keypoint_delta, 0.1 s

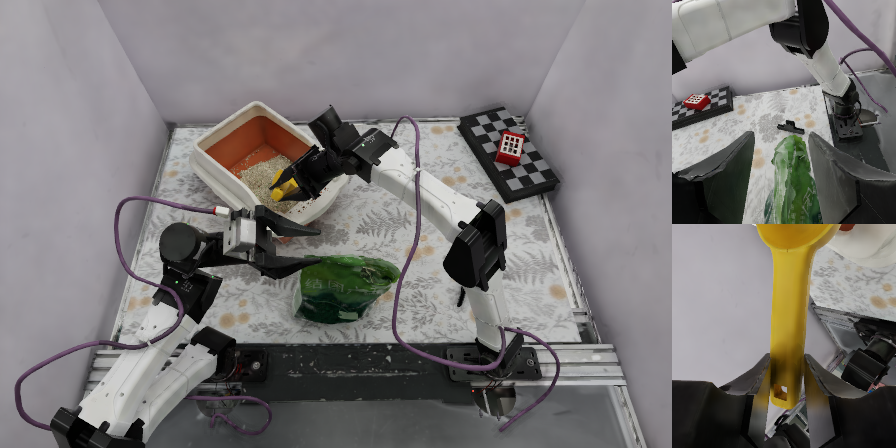R -133 693 496, -72 67 15, 51 67 -54, 25. L -52 594 311, 99 -15 1, 4 20 -98, 45. Camera 957, -2 86 51, 100 2 0

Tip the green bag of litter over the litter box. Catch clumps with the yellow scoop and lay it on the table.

R537472492531532496509498526 L500500500500499505500501496
